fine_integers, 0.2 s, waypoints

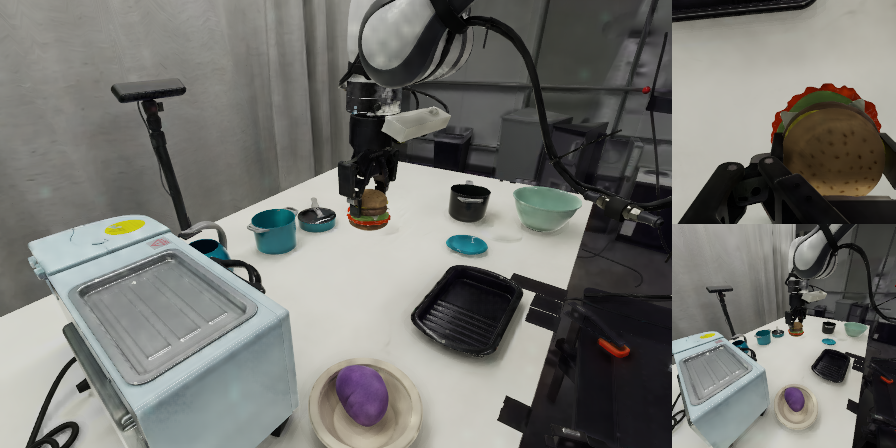R 569 -29 214, 1 3 -100, 17 99 4, 68. Camera 291 501 488, 49 -74 -46, -84 -54 -3
56925,-2880,21385,2635,31197,545,6792

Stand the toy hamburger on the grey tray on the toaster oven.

58927,-341,23345,3013,31234,-13,2846
